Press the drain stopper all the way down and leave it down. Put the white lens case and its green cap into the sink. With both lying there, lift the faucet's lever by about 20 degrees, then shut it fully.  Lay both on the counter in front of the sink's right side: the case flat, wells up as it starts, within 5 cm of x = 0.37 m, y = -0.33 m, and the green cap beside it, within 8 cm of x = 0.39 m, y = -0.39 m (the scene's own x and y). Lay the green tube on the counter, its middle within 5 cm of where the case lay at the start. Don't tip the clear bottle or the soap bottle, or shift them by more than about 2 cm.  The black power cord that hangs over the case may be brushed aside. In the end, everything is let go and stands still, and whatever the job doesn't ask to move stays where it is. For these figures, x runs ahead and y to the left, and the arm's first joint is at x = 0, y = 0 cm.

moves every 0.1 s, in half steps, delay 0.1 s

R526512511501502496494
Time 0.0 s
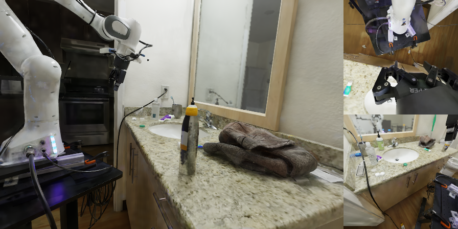C509 R424510463469595491442489581088e354416397

R551524521505502489494
R560526524505502489495
R572534526504504487493
R584536527506504485493
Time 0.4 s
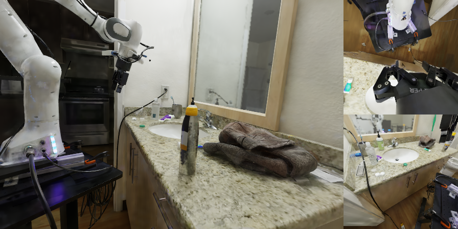C509 R431514466474596495443489582079e357414399

R595538529506502483494
R577528519504502487500
R579528519502500486492
R586528522504502483492
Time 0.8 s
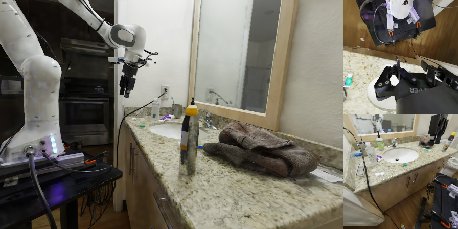C509 R439518470479598498444490582074e362413404

R597532527505502481494
R577526517502500486500
R579528517502500488493
R586532520502500486493
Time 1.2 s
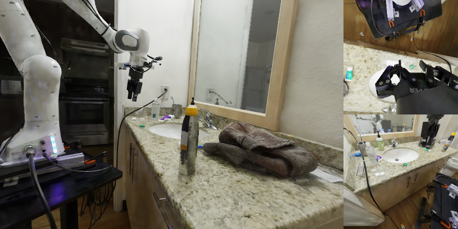C509 R449523474486599501445491583068e367411409

R598536525506502483493
R577528519502502486500
R580532521504502485493
R582534525504502485493
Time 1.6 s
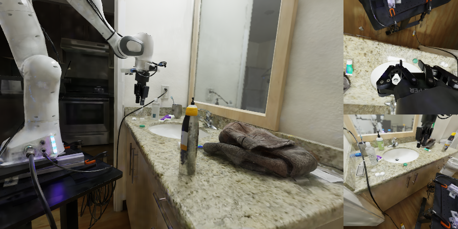C509 R459527478493600504446493584061e373411415

R593538529506502483492
R574530522504500487500
R574534526506502487492
R579538529508502487492
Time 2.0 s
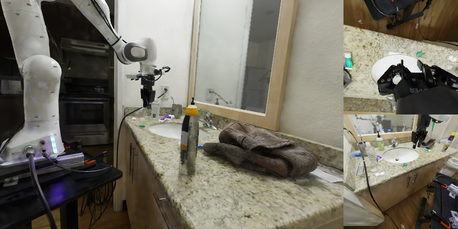C509 R471533481501600506446496584049e380412422

R588542534508502485494
R570534527507502489500
R573538528506502487493
R579542531506502487493
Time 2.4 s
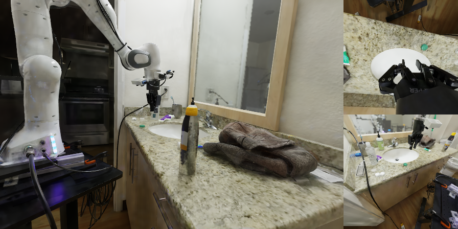C509 R479538485507599509447496585044e386413428

R588546534508502483494
R570538527506502487500
R572544526506502487492
R577546528506502485492
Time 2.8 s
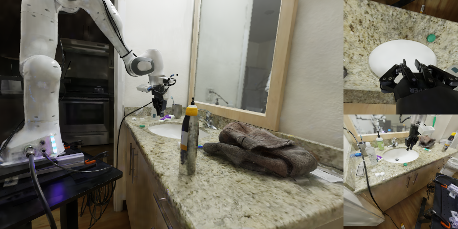C509 R488544488514598512449497586037e393416435

R585550533508502483494
R568540527506502487500
R571546528506502487493
R575548532506502485493
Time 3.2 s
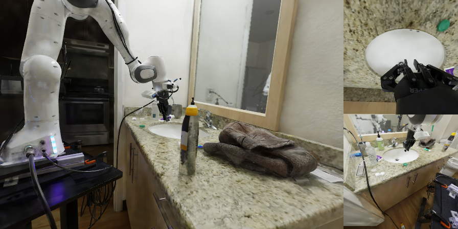C509 R496550492520597514450498587031e399420442

R584554535508502483492
R566544527506502487500
R568550527506502487492
R575552530508502485492
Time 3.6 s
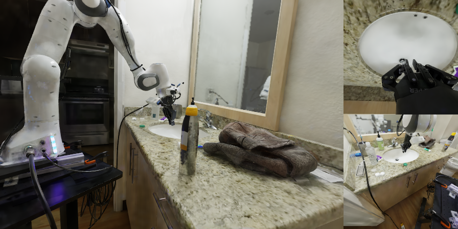C509 R506557496528595516451499587019e408426448

R583556533510502482493
R566546527508502487500
R568552527508502487493
R573554530508502485493
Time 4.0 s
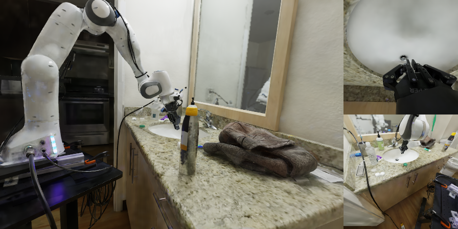C509 R513564499533592519452499588015e414432452

R577554532508502483493
R566546527508502485500
R562544524506502487493
R556538523507502489493
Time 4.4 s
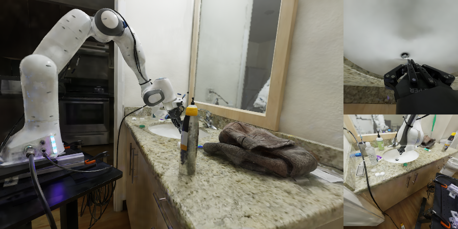C509 R521571502540590520454500589008e421440455

R551530521507502489493
R547526520507502491500
R541522517507502491500
R536518513505502493500
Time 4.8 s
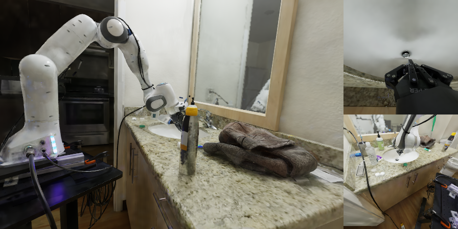C509 R526575505543588522454500589000e425445457

R532514510505500493500
R528512510505500493500
R528512510505500493500
R525512509505500493500
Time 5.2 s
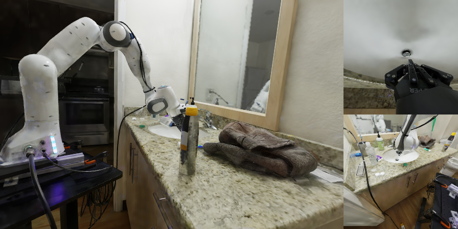C509 R529577506545586522455500589000e428449457

R521510507503500495500
R517506506
R515502504
R512498502
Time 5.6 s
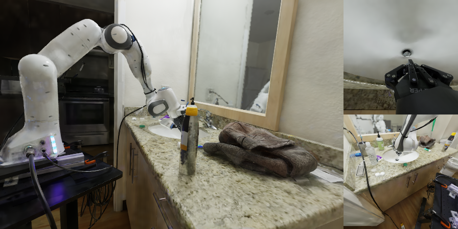C509 R530579507546586523455500589000e429451457

R510498503
R508500501
R506502501
hold
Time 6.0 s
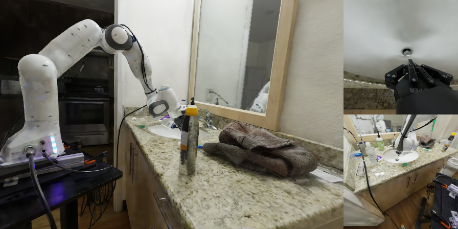C509 R531578507546585524455500589000e430451457

hold
hold
hold
hold
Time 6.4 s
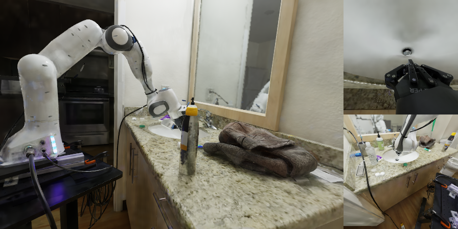C509 R532579507547585524455500589000e430453457

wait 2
R517520508
R535542517
R535542517
R539556519
R541562519
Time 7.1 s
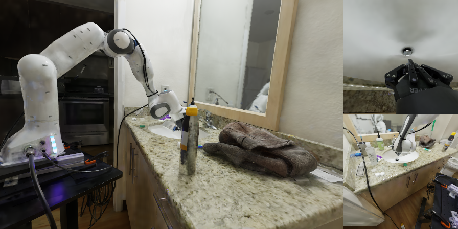C509 R535583509547585524455500589000e432457458

R534548513
R532550512
R527546508
R521538505
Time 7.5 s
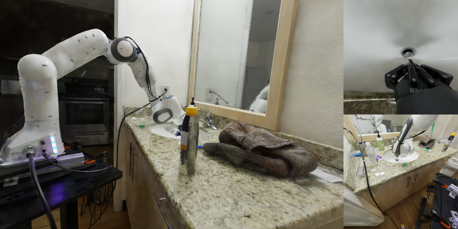C509 R539590511548585524455499589000e435465460

R517536504
R512532502
R510528503
R508526501
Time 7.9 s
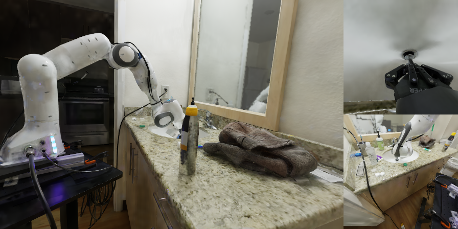C509 R540594512548584524455499589000e436469461

R508524501
R506522501
R506522501
R504526499
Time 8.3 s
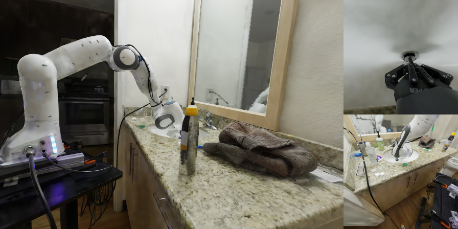C509 R541597512548584525455499589000e437472461

R504522497
R502518498
R499518496
R497518496
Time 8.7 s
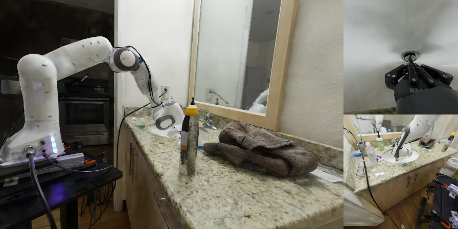C509 R542597512548584525455499589000e437473461

R495518497
R495518495
R495518495
R495518495
R495518495
R495518495
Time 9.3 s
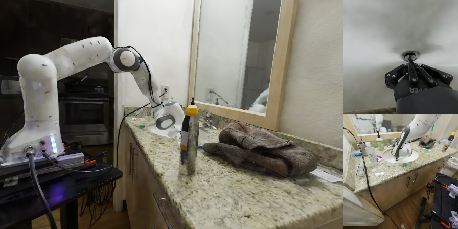C509 R542597513548584525455499589000e437473461

R495518495
R493518495
R493518495
R480484489495492505514
R467450480491484505500
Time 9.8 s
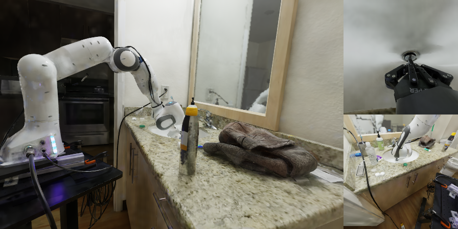C509 R543597513548584525454500589003e437472461

R444406476487472508507
R423364472485464510500
R428374478489472510500
R410360480489468510500
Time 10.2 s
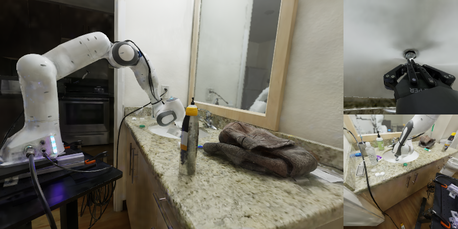C509 R540588511543587525444504583009e436463457

R390358481487464510500
R401392486489472508509
R389384485489470508509
R379378487487466508508
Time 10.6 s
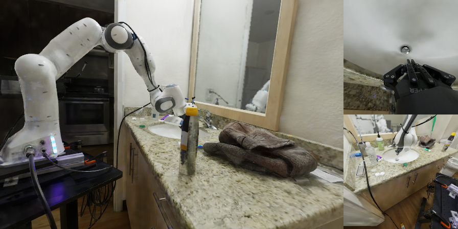C509 R530572510535590526432505573019e429446451

R397402488491472507505
R387392489489470508505
R378386491487466506505
R372394498487464506505
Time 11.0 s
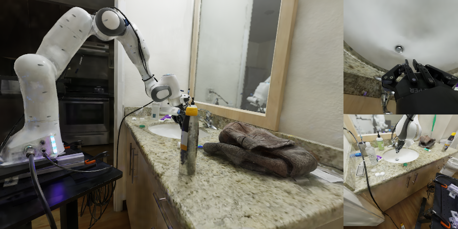C509 R518560512528592526422506562024e420435447

R371400502487466506505
R375412503488468504505
R401434498490476501500
R404446503490476501505
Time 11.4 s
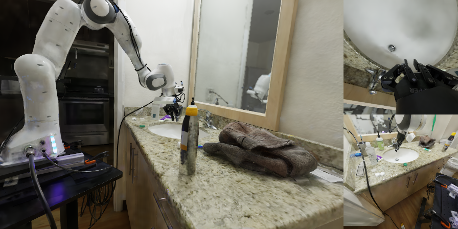C509 R504550515521594525414506550030e412427444

R400454510490474501505
R392456519490472501500
R407460515492478501500
R406464519492478501505
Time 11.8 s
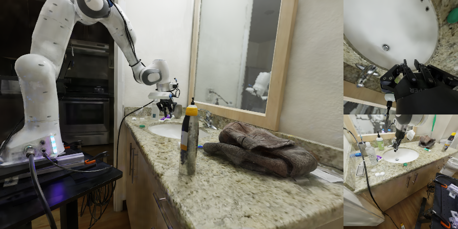C509 R494547519517596524409506541034e406423443

R404468520492476501505
R397470527490474501500
R414472520492478499500
R412472522492478499505
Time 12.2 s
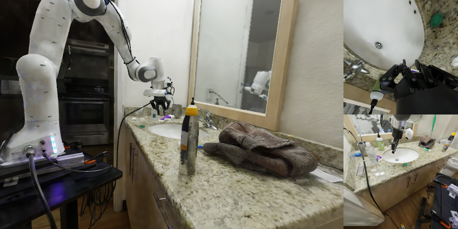C509 R483546524512597522405505531039e402421443

R410472521492478499505
R401474526492476501500
R416474520494480499500
R414474520492480499505
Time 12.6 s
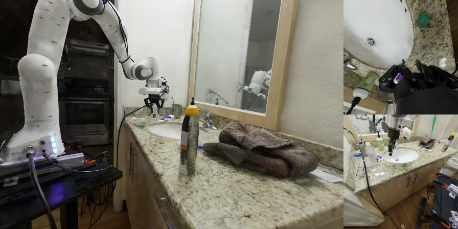C509 R472545530508598519402504521044e399420444

R412474520492478499505
R405474525492476499500
R418476520494482499500
R418480522494480499500
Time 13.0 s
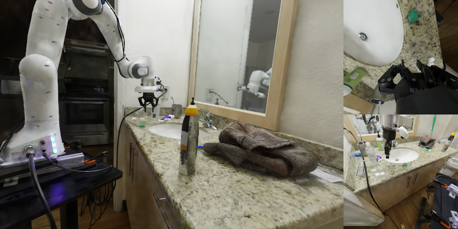C509 R460544536504599516400502510049e396419445

R416486522492480499500
R411490525492478501500
R424488523494480499500
R434494521494482499510
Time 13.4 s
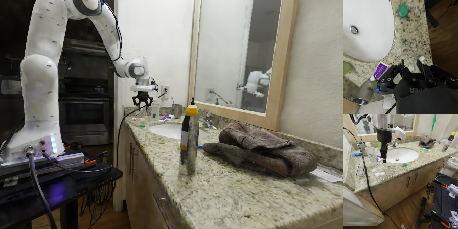C509 R449545541501599513400501500050e394419446

R446500518494484499510
R454504515494486499508
R460506516496488501500
R468504517496488501500
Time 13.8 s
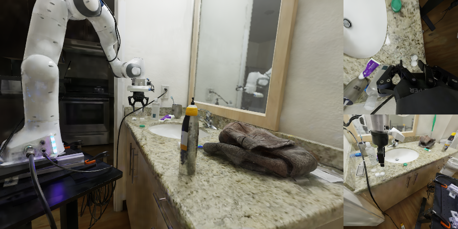C509 R443546543500599510400500494059e393419448

R474502516498490498500
R478500515498490498500
R478498513498492498500
R478498513498492498500
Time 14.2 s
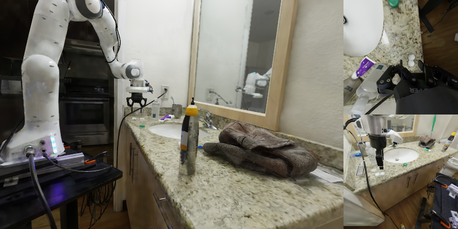C509 R440548544499600509400499490059e394420449

R478498513498492498500
R479496511500492498500
R485492508
R489490506
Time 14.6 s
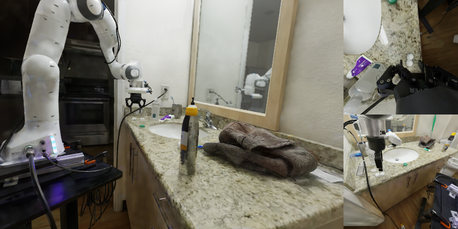C509 R438549545498600508401499488059e394421450

R493488505
R493488505
R493488505
R492490503
R494490501
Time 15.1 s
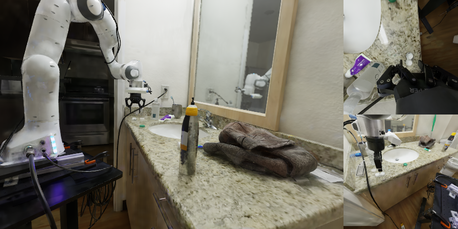C509 R437549546498600508401499487059e394421450

R497492496
R499492496
R501494494
R501496494
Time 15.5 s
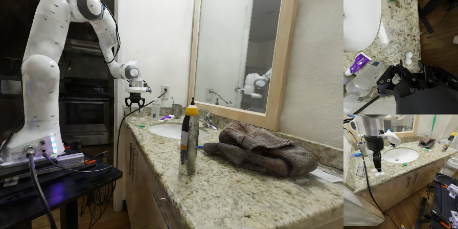C509 R437548547499600509401500486059e394421450

R499500492
R499502492
R499502492
R499502494
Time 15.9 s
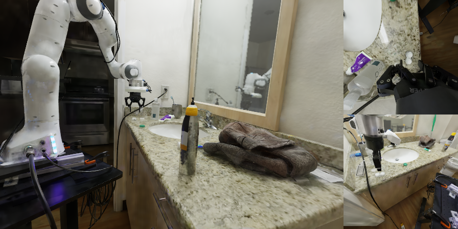C509 R437548546499600509401500486059e393420450

R499502494
hold
hold
hold
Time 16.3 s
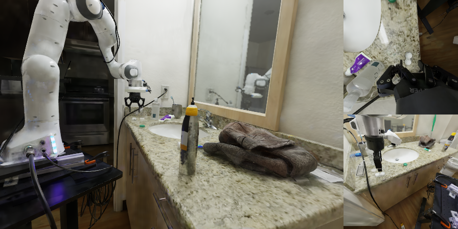C509 R437548546499600508401500486059e393420450

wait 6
R498520502
R499538504
R499550504
R499552510
R500550512
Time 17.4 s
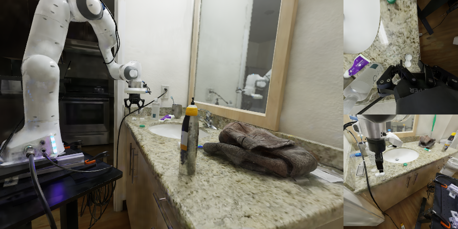C509 R436552544499600508401500486059e394421451

R500544514
R500538516
R498534516
R498530516
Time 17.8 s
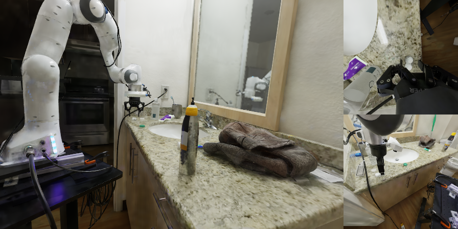C509 R436556544498600508401500485059e396422452

R498530516
R498530514
R500528514
R500524514
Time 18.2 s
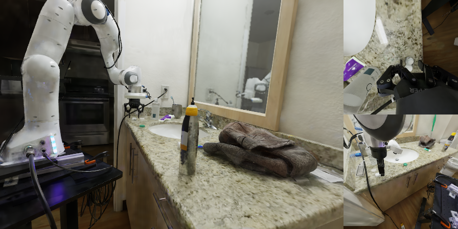C509 R436559544498600508401500485059e397423453

R500520514
R500516514
R498514514
R498512514
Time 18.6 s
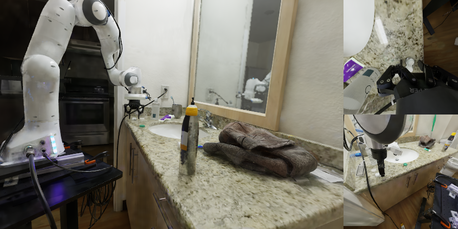C509 R436560545499600508401500485059e398424454

R500508512
R503502508
R505498507
R505496505
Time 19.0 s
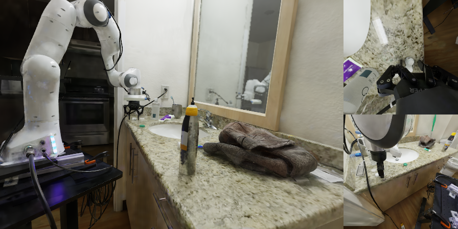C509 R436561546499600508401500486059e398425455

R503498504
hold
hold
hold
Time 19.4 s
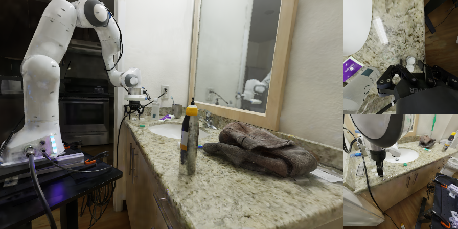C509 R436561546499600509401500486059e398425455

hold
hold
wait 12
R500498498500500500460
R500500498500500500460
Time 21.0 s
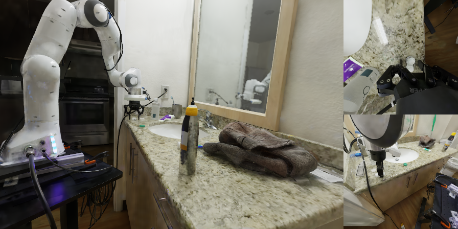C509 R436561546499600508401500486057e398425456

R500500498500500500460
R500500498500500500460
R500500498500500500467
R500500498500500500473
